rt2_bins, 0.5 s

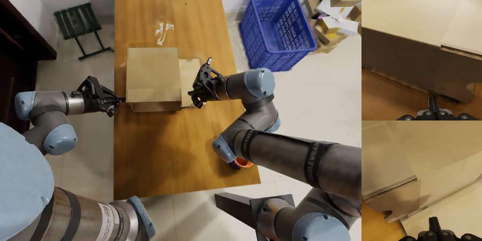R 494 -53 66, 32 47 -82, 87 -48 7, 1. L 501 217 43, 29 -67 -68, -93 -37 -3, 0. Camera 182 60 743, 29 -8 -95, -11 -99 5

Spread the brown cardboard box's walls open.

0 111 133 120 156 119 110 254 114 130 131 115 125 146 254
